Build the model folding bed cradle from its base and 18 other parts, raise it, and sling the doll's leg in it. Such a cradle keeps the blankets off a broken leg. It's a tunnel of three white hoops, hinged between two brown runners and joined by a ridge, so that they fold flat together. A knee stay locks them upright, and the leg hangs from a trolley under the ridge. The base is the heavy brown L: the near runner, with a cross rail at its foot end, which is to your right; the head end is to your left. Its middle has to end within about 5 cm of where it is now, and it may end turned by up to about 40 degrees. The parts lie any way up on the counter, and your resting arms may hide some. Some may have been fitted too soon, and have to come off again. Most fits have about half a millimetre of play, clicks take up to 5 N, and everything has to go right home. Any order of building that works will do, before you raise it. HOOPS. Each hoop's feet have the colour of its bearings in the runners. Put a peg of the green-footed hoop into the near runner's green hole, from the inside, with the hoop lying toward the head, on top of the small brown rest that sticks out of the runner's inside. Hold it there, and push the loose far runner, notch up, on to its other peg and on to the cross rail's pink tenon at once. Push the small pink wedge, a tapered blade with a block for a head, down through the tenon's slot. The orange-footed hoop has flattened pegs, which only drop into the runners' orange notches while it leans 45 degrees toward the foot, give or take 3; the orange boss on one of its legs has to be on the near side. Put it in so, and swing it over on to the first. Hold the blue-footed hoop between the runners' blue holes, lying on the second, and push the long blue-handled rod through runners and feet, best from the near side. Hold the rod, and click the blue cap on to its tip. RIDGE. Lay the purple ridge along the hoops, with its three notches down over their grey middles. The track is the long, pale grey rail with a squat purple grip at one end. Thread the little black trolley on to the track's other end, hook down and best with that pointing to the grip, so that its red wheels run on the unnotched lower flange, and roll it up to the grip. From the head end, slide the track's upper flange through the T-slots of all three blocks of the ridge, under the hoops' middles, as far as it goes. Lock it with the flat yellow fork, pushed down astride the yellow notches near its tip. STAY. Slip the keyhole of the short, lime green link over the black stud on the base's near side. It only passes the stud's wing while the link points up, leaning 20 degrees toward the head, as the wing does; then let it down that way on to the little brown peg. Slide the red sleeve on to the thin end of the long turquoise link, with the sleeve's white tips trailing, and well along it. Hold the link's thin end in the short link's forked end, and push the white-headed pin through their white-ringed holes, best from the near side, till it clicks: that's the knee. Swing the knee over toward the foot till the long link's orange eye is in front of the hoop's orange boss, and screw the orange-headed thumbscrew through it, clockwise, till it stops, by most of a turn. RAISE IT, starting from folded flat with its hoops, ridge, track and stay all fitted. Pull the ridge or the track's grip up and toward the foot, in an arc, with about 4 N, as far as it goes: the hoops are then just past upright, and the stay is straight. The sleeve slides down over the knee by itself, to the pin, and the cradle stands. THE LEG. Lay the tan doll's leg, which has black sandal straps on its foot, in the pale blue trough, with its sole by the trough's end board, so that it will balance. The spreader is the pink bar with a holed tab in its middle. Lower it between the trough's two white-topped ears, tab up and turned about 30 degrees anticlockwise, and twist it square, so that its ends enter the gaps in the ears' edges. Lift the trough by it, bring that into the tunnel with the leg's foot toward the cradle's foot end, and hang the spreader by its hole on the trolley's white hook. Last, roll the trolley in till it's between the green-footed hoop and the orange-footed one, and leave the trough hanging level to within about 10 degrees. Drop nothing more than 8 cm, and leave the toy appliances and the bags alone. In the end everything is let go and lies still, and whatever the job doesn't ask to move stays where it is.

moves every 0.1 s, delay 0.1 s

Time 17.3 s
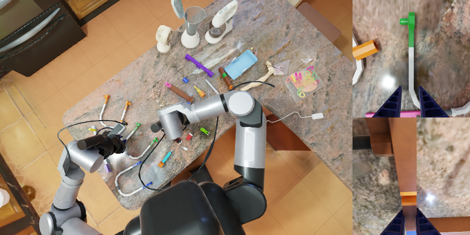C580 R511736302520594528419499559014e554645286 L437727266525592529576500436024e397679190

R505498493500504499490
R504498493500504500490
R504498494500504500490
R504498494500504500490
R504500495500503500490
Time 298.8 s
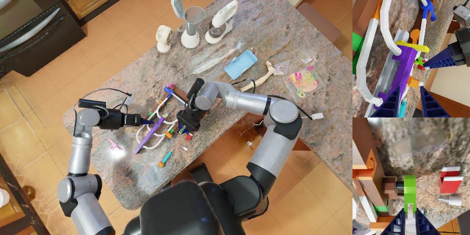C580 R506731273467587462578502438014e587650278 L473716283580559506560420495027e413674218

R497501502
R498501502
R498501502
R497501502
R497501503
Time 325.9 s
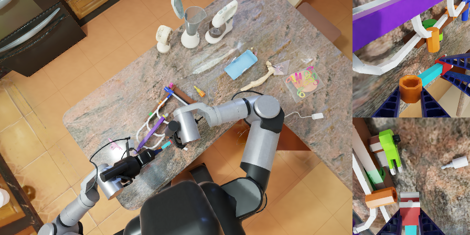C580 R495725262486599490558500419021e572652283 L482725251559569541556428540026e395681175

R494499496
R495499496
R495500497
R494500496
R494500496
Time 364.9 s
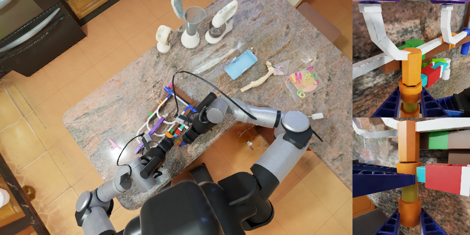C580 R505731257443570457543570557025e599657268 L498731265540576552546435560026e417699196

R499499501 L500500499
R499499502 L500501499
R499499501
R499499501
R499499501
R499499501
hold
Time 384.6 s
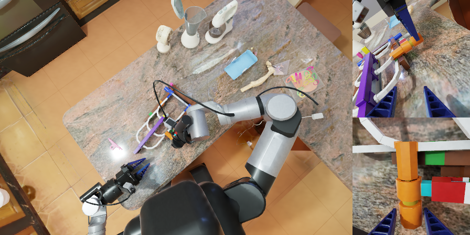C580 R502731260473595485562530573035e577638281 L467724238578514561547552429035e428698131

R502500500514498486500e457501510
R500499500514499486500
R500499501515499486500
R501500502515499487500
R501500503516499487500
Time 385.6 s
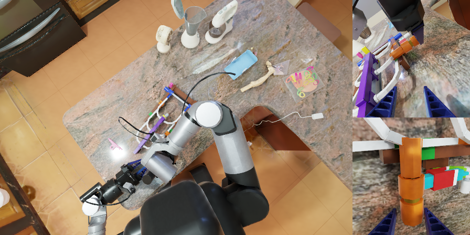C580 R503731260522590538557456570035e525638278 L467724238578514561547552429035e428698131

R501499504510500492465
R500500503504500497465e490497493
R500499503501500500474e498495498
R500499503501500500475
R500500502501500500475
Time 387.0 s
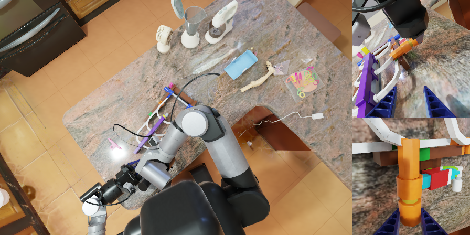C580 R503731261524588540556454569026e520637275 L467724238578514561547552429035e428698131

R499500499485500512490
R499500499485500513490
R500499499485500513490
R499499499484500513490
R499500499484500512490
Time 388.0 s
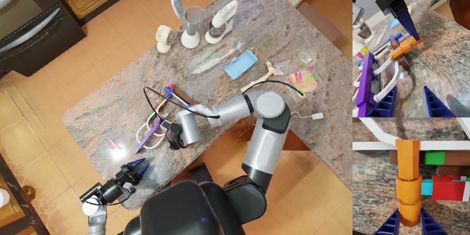C580 R503731260480597486560523576026e572638283 L467724238578514561547552429035e428698131

R498500499484501513490
R498500500484502512490
R498499500484502512490
R498499500484502513490e517523492
R498499500484502513490e514526493
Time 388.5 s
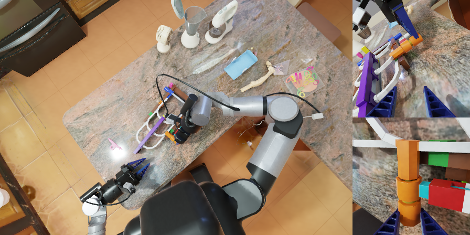C580 R502730260458581458550559564026e585645278 L467724238578514561547552429035e428698131

R498499500484502512490
R498500501484501512490
R498500501490501507490
R498500501497502502490
R498500500
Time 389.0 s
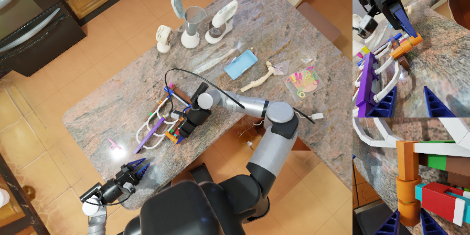C580 R502730260447564444540577550026e588654276 L467724238578514561547552429035e428698131

R498500500
hold
hold
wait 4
R499499500500500500514
R500499500500500500510
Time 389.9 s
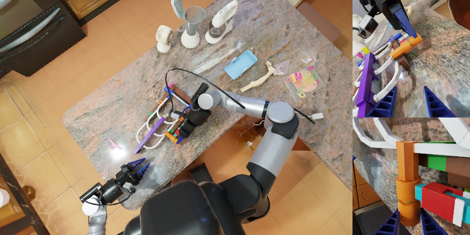C580 R502730260447564445541577550026e588654276 L467724238578514561547552429035e428698131

R500499500506500495508
R500500499512499490500
R499499498515498489500
R501499497515498488500
R501499497515498488500
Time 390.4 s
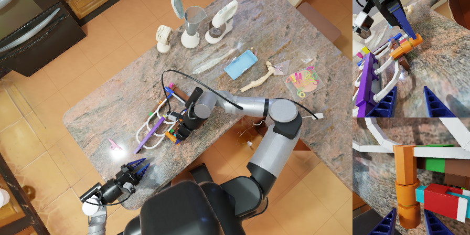C580 R501731261456579457551561561035e586648278 L467724238578514561547552429035e428698131

R500499498516498488500
R500500497516498488500
R501500497515498488500
R502500497515498488500
R502500499515498488500e466498509
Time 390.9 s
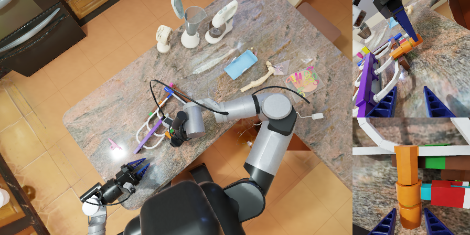C580 R501731261476595482562529573035e575640282 L467724238578514561547552429035e428698131

R502500499515498487500e460500508
R500500500516499488500
R500500501516498488500
R502500500515498487500
R501500502516499487500
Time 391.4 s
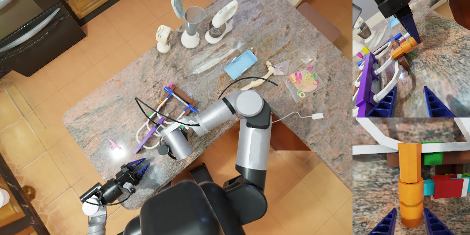C580 R502731260498600508564495577035e553639285 L467724238578514561547552429035e428698131

R501500503516499487500
R501499503516499487500
R501499503516500487500
R501499504516500487500
R501499504516500487500
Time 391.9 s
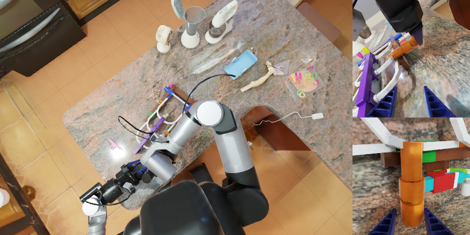C580 R502731260520592535558460571035e527639279 L467724238578514561547552429035e428698131

R501499503510500493465
R501499503504500498465e489492492
R500499502501500500474e496491497
R500499503501499499474
R500499502501499499474
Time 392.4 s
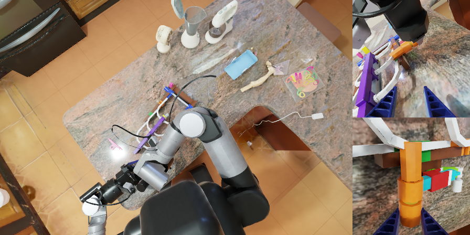C580 R503731261528585544554448566027e516639273 L467724238578514561547552429035e428698131

R500499502
R500499502
R500499502
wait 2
R500500501494500505490
R500500501488500511490
R500500500485501513490
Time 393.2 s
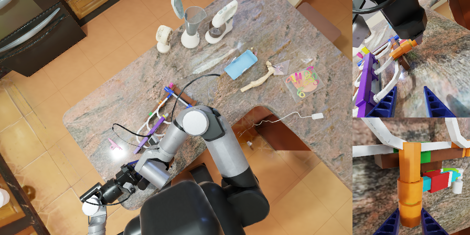C580 R503731261524589540556454569027e521638275 L467724238578514561547552429035e428698131

R499500499485501513490
R499500499485501512490
R500500500485500512490
R500500500485501513490
R499500499485501513490
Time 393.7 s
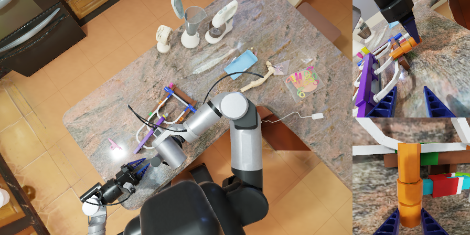C580 R502731261500599511562491578027e550636284 L467724238578514561547552429035e428698131

R499500499484501513490
R500500499484501513490
R499500500484502512490
R499500500485502512490
R499500500485502512490
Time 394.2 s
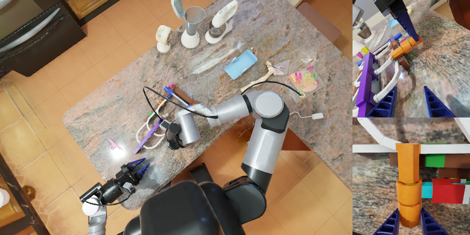C580 R502731261480597486561523576027e572639283 L467724238578514561547552429035e428698131

R499500500484502512490
R499500500484502512490
R499500500485502513490
R498500500485502513490e518522492
R498500501484502512490e513525493
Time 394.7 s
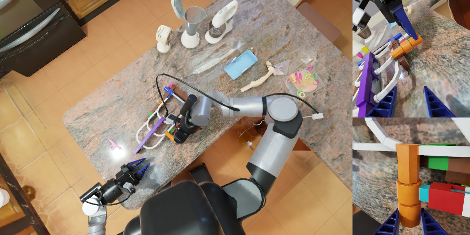C580 R502731260460583461552555565027e585645279 L467724238578514561547552429035e428698131

R498499501484502512490
R498499501484502512490
R498500501491502507490
R498501501497501502490
hold
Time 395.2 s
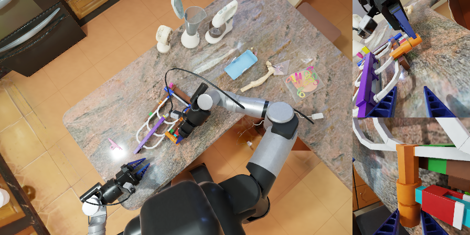C580 R501730260447565445541576550027e588655276 L467724238578514561547552429035e428698131

hold
hold
hold
R499499500500501500514
R499499500500501500509
R499500500506501495507
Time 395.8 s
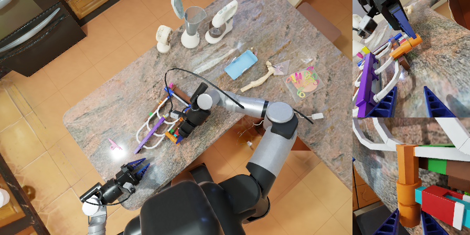C580 R501730260447565445541576550036e588653277 L467724238578514561547552429035e428698131

R500501500513501490500
R499498498515499489500
R499497497515498489500
R499498498515499489500
R499498497515499489500
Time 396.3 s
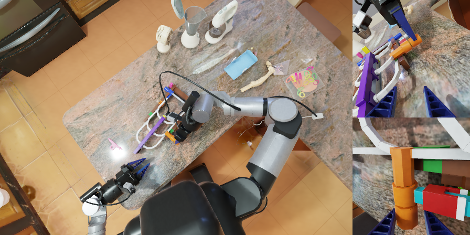C580 R501731261461584463555554564035e585646279 L467724238578514561547552429035e428698131

R499499496515498489500
R500499496515498488500
R501499496515498488500
R501499497515498489500e466498509
R501499497515499488500e462500508
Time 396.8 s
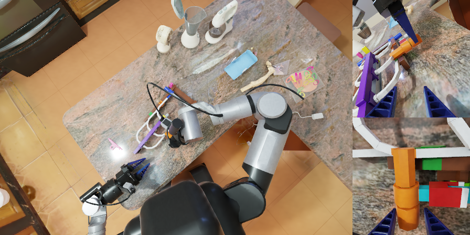C580 R502732262483598492563517575035e569640283 L467724238578514561547552429035e428698131

R499499497514499488500
R499499498515498488500
R501499500515499488500
R501499500515499488500
R500500501515499488500
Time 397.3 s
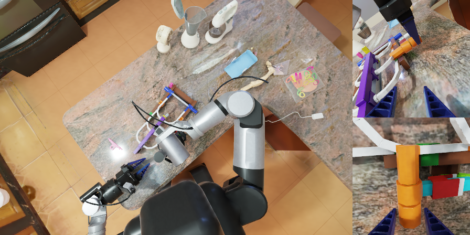C580 R502731261503599516564486576035e547640284 L467724238578514561547552429035e428698131

R500500500515499488500
R500499501515500488500
R501499501515500488500
R501499501515500488500
R501500500509500492465e470495481
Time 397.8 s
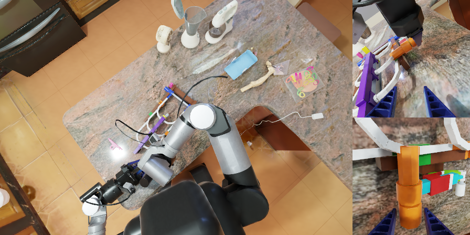C580 R502731261524588541556453568035e523641277 L467724238578514561547552429035e428698131

R500500500503500497465e488491491
R500499502501500500474
R500500502500500501474
R500500501500500501474
hold
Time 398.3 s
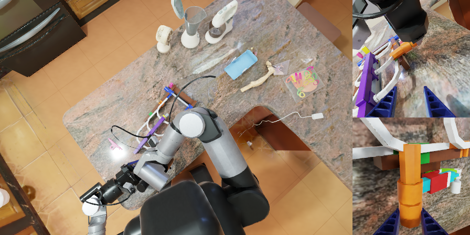C580 R502731261527585545554447566027e517639274 L467724238578514561547552429035e428698131

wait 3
R500500501494500505490
R499500501488500510490
R499500500485500512490
R499499499485500512490
R499499499485500513490
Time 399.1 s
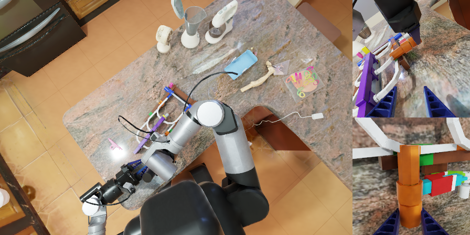C580 R502731261515594530560467573027e531637280 L467724238578514561547552429035e428698131

R499499499485499513490
R500500498485499512490
R500500498485500511490
R500500498484500512490
R499500498484500512490
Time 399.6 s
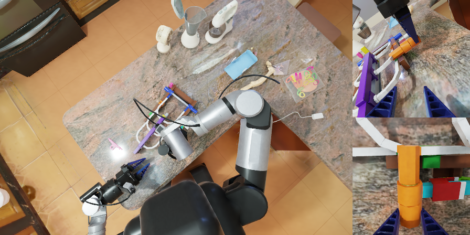C580 R502731261493600504562501579026e558637285 L467724238578514561547552429035e428698131

R499500498484501512490
R499499498484501512490
R499499498483501512490
R498500498483501512490
R498500499484502512490
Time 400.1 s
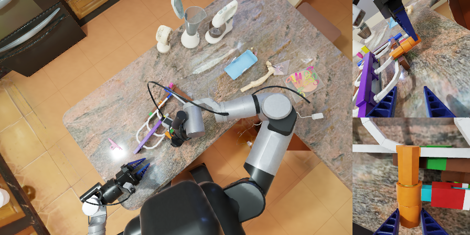C580 R502731261472593476557536574027e578641281 L467724238578514561547552429035e428698131

R498500499484502512490
R498499499484501512490
R497499499484501512490
R497499499484501512490e509527494
R498499499483501512490e505530495
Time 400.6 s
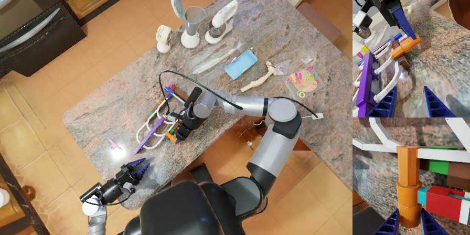C580 R501731261454575453545566560027e586649278 L467724238578514561547552429035e428698131

R497499499490501507490
R498500499497501502490
R498500499
R498499499
R498499499
R498499499
R498499499
hold
R499500500499500500514
R500500500499500500509
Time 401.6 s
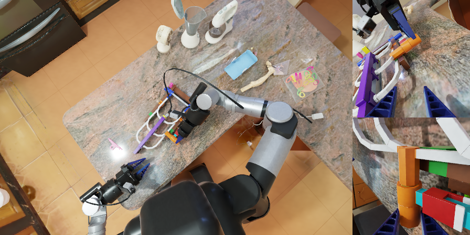C580 R501730260448565445540575552027e588654277 L467724238578514561547552429035e428698131

R500500500506501495507
R501500500513501490500
R499498498515499489500
R500499498515499488500
R501499498515499488500
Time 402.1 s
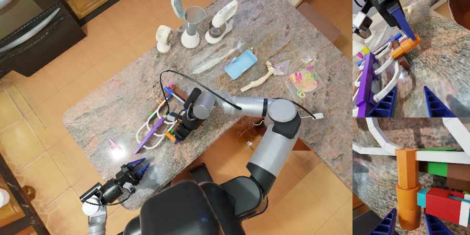C580 R500731261457580458551560562035e585648278 L467724238578514561547552429035e428698131

R501499498515498488500
R501500498515498488500
R502500499515499488500
R502500499515499488500
R502500499515499488500
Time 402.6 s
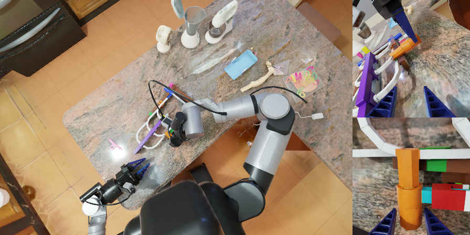C580 R501731261476596483561529574035e574641282 L467724238578514561547552429035e428698131

R502500500515499488500e461500508
R502500501516499487500e456502506
R500499501516499488500
R500499501515499488500
R502500502515499487500
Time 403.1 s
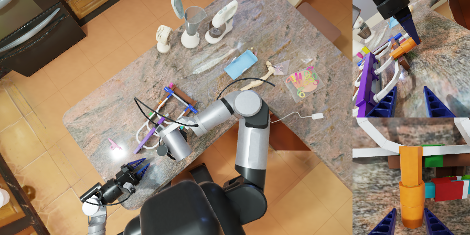C580 R501731260498600509564494577035e553640285 L467724238578514561547552429035e428698131

R501500504516499487500
R500499504516500488500
R500499504516500488500
R501499504516500487500
R501498504516500487500
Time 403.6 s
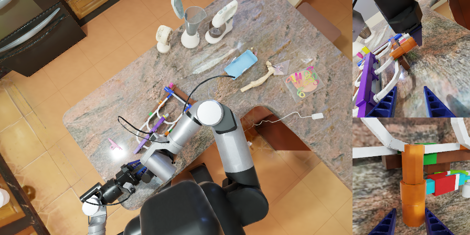C580 R502731260520592535558460571035e527640279 L467724238578514561547552429035e428698131

R500498504510500493465e470492481
R500499504504501498465e488489491
R499500502501501500475
R499500502501500500475
R499500502501500500475
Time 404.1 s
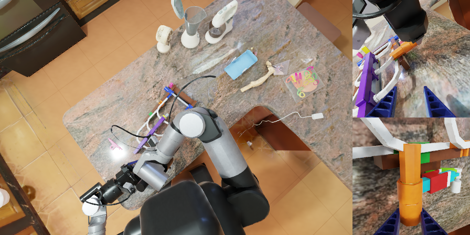C580 R502731261528585545553448566026e517639274 L467724238578514561547552429035e428698131

R499500502
R499500502
R499500502
R499500502
R499500502
R499500502
R499500502
R499500502
R498500502494500506490
R498500502488501511490
R498500501485501513490
R498500501486500513490
R498500501486500512490
